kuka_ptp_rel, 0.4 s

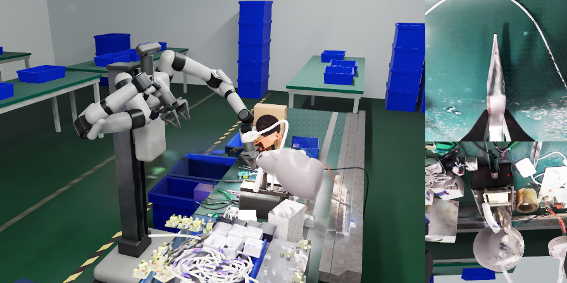R joints 52 81 116 -136 25 -67 -92, 279 -250 336, 58 3 -82, 0 100 4, 90. L joints -62 30 -80 -75 -65 -35 -38, 483 118 20, 25 -2 -97, 7 100 0, 9. Camera 929 -1646 814, -33 88 -34, 94 35 0

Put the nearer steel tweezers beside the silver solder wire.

R: GRIP(89.4)
L: PTP_REL {A1 0.54, A2 -0.49, A3 0.21, A4 0.88, A5 -0.65, A6 0.04, A7 0.38}
L: GRIP(3.1)
